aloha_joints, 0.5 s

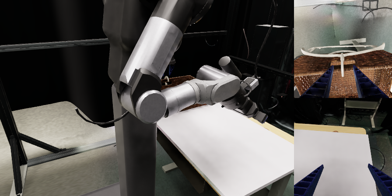R joints 24 -12 6 -134 -12 49 -94, 338 -230 201, 79 10 -60, 14 -99 2, 103. L joints -27 43 8 -68 35 93 16, 369 482 149, 3 11 -99, 100 -8 2, 46. Camera -300 -676 594, 37 82 -43, 91 -41 0
[-0.475, 0.754, 0.147, -1.186, 0.608, 1.623, 0.276, 0.45, 0.424, -0.209, 0.105, -2.344, -0.209, 0.858, -1.641, 1.00]

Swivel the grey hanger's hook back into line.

[-0.482, 0.740, 0.132, -1.131, 0.596, 1.577, 0.292, 0.40, 0.424, -0.209, 0.105, -2.344, -0.209, 0.858, -1.641, 1.00]
